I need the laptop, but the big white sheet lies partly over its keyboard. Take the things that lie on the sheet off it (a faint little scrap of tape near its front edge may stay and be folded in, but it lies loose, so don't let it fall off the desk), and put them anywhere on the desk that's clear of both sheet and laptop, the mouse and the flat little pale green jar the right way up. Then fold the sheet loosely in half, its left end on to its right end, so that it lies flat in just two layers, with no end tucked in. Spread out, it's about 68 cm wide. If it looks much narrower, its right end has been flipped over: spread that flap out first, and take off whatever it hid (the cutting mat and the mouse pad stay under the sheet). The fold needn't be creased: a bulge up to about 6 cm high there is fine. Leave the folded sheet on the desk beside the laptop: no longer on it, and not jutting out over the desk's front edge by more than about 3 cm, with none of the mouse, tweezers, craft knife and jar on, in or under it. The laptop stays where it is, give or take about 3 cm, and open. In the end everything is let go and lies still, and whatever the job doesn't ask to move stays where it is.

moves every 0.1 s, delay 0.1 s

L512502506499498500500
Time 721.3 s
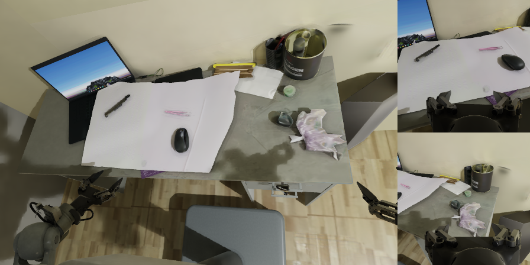C563 R562656283474558578595500532090e546621141 L371690303530556577593501463090e356650160

L524504513498495500500
L535502517499495499500
L536502517499495499500e468499522
L534502516499495499500e442482530
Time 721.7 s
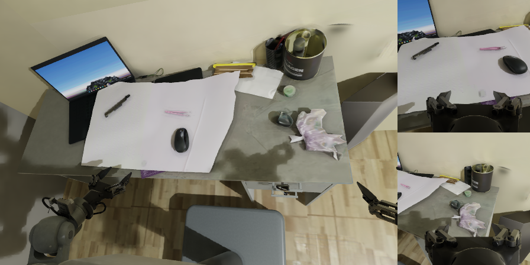C563 R562656283474558578595500532090e546621141 L381691310523558578596500473090e352654168

L535507512497497501500
L537507512498497500500
L535504514499496500500
L535504514498496500500e477515560
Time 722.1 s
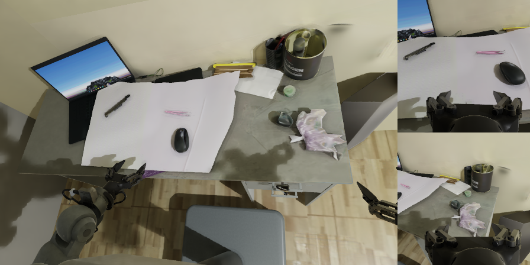C563 R562656283474558578595500532090e546621141 L393694316515561578598500481090e336655185

L535504516498496500500e486521563
L533504516499496500500
L534504516499496499500
L535505516498495499500e519529553
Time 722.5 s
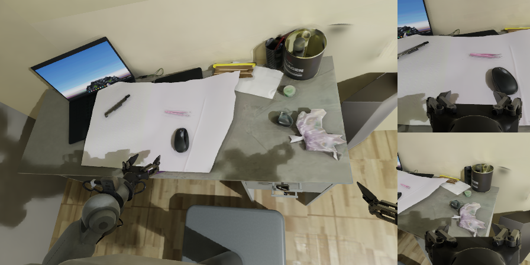C563 R562656283474558578595500532090e546621141 L404696321510563577599500487090e334663204

L532504516498495500500e522526551
L531504516499496500500
L527504514499496500500
L522504511498496500500e522514530
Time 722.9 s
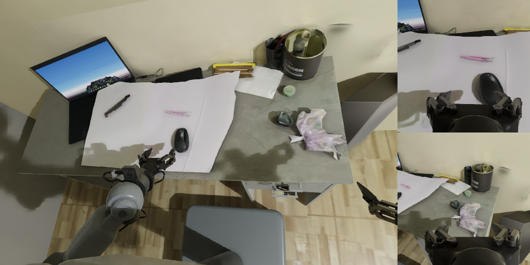C563 R562656283474558578595500532090e546621141 L418698328503565576600500496090e345675223

L518503510499497500500e513507529
L514501509
L512502505499499499500
L509502505499498500500e501498521
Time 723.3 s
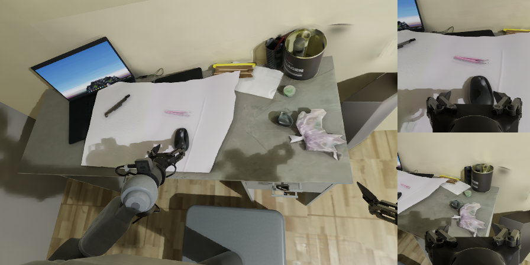C563 R562656283474558578595500532090e546621141 L424699331501566575600499500090e351678232

L508501505e495494526
L505500505
L505501503500499500500
L505501503e499496517
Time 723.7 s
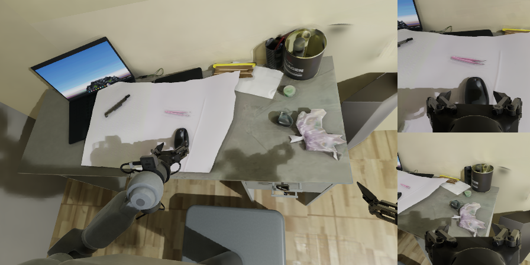C563 R562656283474558578595500532090e546621141 L426700332499566575600500501090e351677239

L506500503e496493521
L503500504500499501500
L503501502
L502500501e499498506
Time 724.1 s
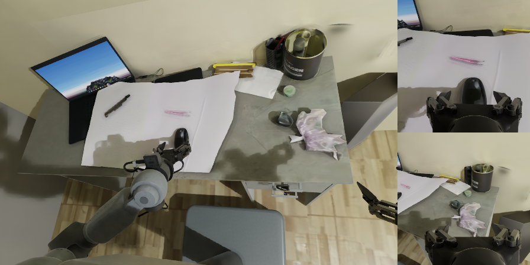C563 R562656283474558578595500532090e546621141 L428700333498567575600500503090e351676243

Le497497505
hold
hold
hold
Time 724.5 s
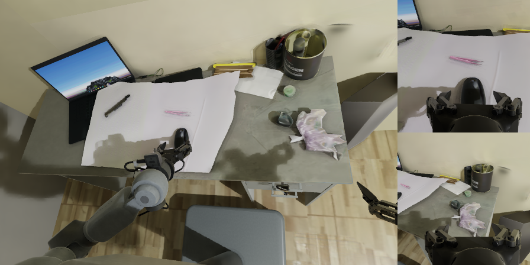C563 R562656283474558578595500532090e546621141 L428700333498567574600499503090e351676244

L500508504
L501514507
L500516507
L499512505e493494507
L499509505e492493508
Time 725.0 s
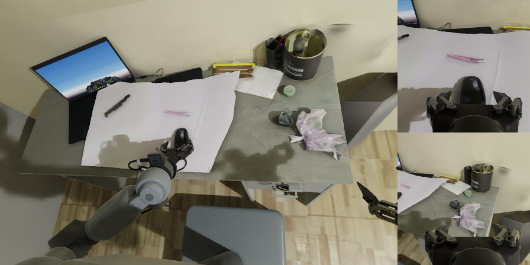C563 R562656283474558578595500532090e546621141 L428705335498567575600499503090e350676244

L500508505
L501508503
L500506502
L500505503
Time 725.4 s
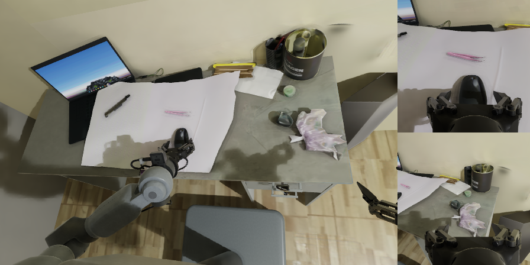C563 R562656283474558578595500532090e546621141 L428708337498567575600500503090e349674246

L500506503e495496505
L500506503e495495505
L500504502
L500502501500500500460
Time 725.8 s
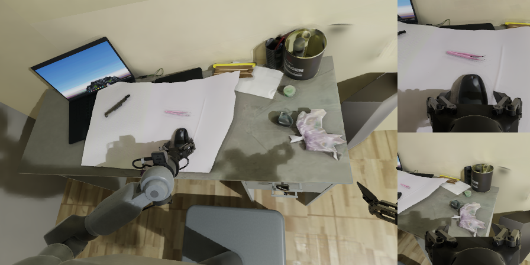C563 R562656283474558578595500532090e546621141 L428710338498567574600500503090e348673247

L500501500501500499460
L500500500501500499467
L500501499499500500486
L500501499499500500488
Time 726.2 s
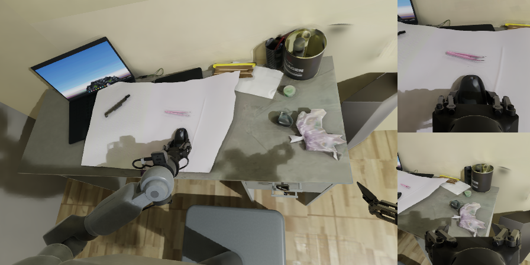C563 R562656283474558578595500532090e546621141 L428710338498566575600499503058e348673247

L500501500500500500488
L500501500500500500488
hold
hold
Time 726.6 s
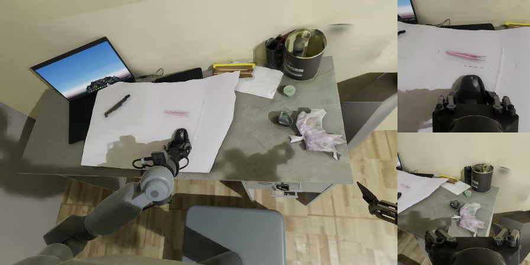C563 R562656283474558578595500532090e546621141 L428710338498566575600499503058e347672248

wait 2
L503488499500506500490
L505476498500511500490
L516469499501515500490
L527469498502518499490
L533480495502516499490e491481525
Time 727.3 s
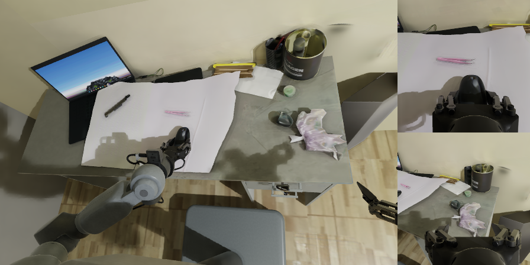C563 R562656283474558578595500532090e546621141 L435701336515567573598499481058e343668252

L533491494501514500490e497483528
L534495494501513501490
L533496494501512501490
L536497493501513500490e506491523
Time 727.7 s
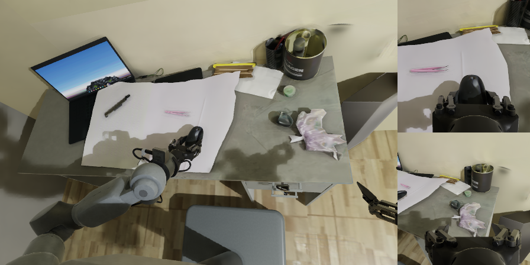C563 R562656283474558578595500532090e546621141 L449700333528567569593499463058e343663260

L534497494501512500490e505486527
L533497495501512500490
L536498494501513500490
L534498495501513500490
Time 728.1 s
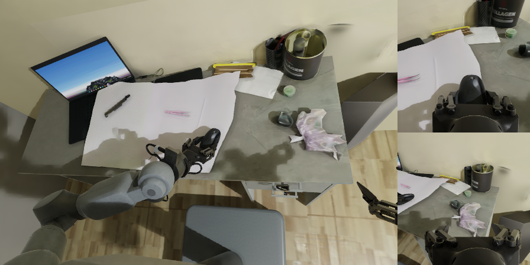C563 R562656283474558578595500532090e546621141 L463700329541567562584499446058e347660269

L534497495501512500490e511485527
L534497495501512500490e512482531
L535497494501513501490
L534499495501513501490
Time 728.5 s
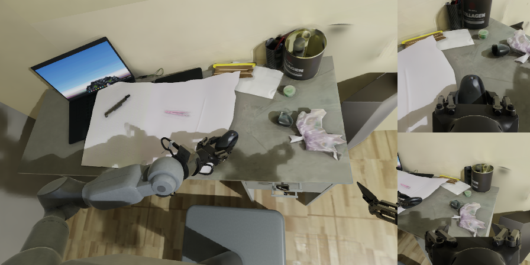C563 R562656283474558578595500532090e546621141 L478700326552567553573498431058e352656278

L535498495501513500490
L532499496501512500490e516480527
L528506496501510500490e514477527
L521511499502509501490
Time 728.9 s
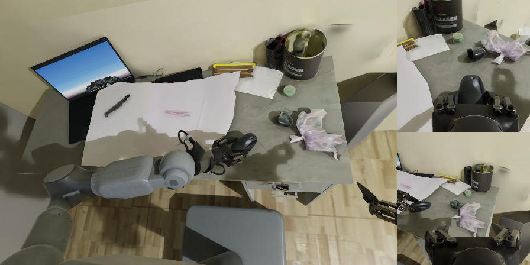C563 R562656283474558578595500532090e546621141 L492700323561566543559498419058e358652286

L517513498501508501490
L513508500501505500490
L508508502e507482515
L504509501e505479516
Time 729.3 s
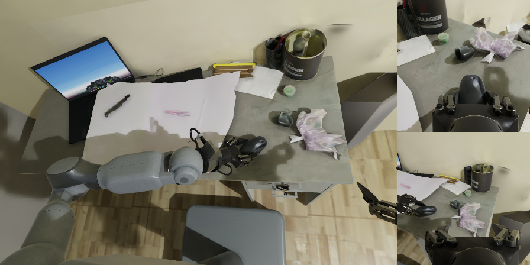C563 R562656283474558578595500532090e546621141 L497706321565566538553497415058e362648290

L500508503
L501506501
L502504501e504488509
L503504500e505485511
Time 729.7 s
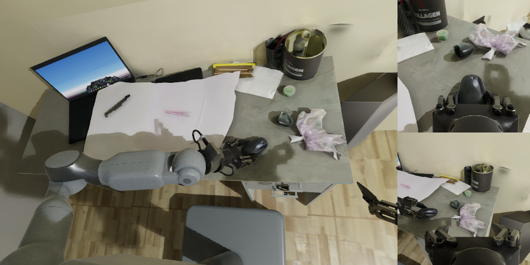C563 R562656283474558578595500532090e546621141 L498709321564566538553498415058e363644294

L501503503
L501503502
L501502501
L502500500500500500525e503492506
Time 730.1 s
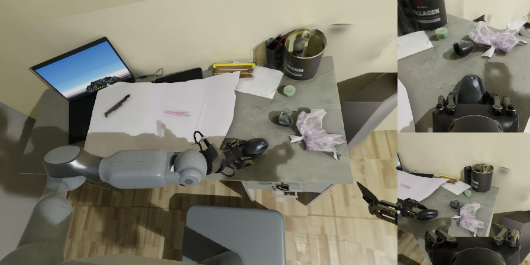C563 R562656283474558578595500532090e546621141 L497711322564567539553499415058e364641296

L502499500500500500525e503491506
L501498502501501500519
L500499502501500500505
hold
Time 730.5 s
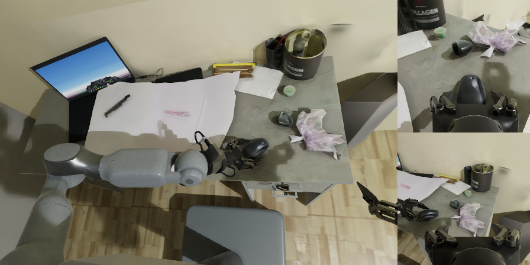C563 R562656283474558578595500532090e546621141 L498711322564566538552499415081e365639297

hold
hold
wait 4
L500484500
L500469500
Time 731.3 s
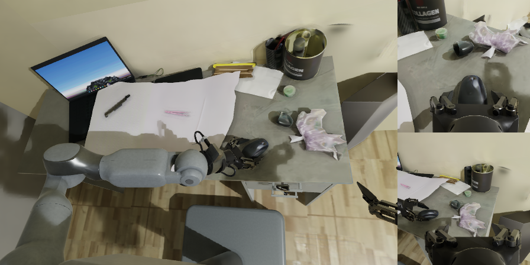C563 R562656283474558578595500532090e546621141 L498710321564567538553498415081e363638297

L490467509501504499460
L478477515501507500460
L472485519501505501471e474464502
L474492517500506500490e477466500
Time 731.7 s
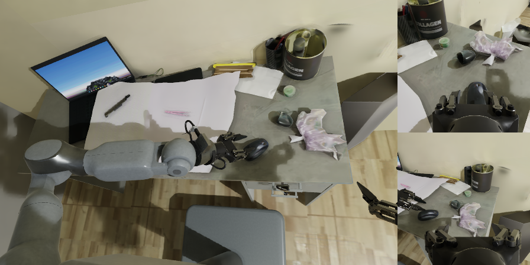C563 R562656283474558578595500532090e546621141 L491699325567566534546498411043e356629297

L470499519501508501500
L465503524501507501500
L478502516500504500500
L478503517501504501500
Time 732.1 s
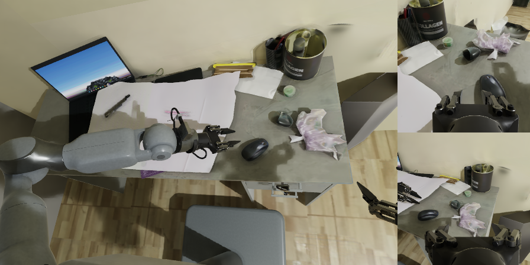C563 R562656283474558578595500532090e546621141 L481698332570566527537498407042e347619296

L474502516500507501500e486483495
L465502525501507501500
L477501518501504500500
L477503517500503501500
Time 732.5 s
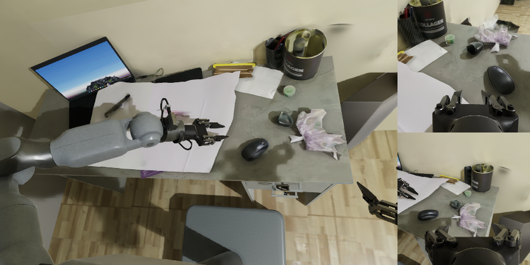C563 R562656283474558578595500532090e546621141 L471699338572566520527499404042e343614293

L473503516500507500500
L465502526501507501500
L476503518501503501500
L478501518501503500500e495501496
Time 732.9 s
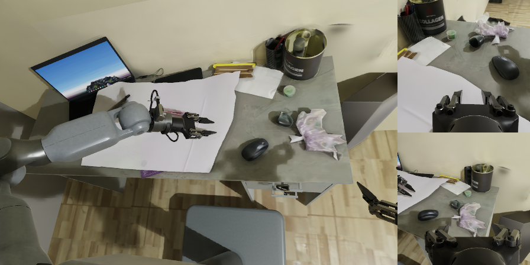C563 R562656283474558578595500532090e546621141 L461699344574566513518499402042e340611292

L473503516500507500500
L465504525500507501500
L477503518500504501500
L478502519501503501500
